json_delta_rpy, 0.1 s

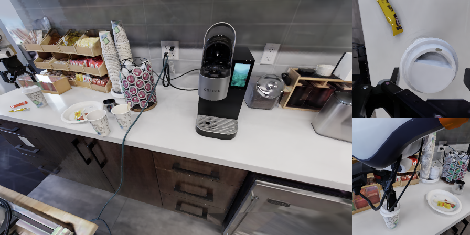R 541 513 147, -1 1 -100, 100 0 -1, 87. Camera 57 -590 495, 75 26 -61, 31 -95 -3

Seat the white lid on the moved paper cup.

{"arm": {"position": {"x": 0.0, "y": -4.0, "z": 17.5}, "grip": 1.00}}
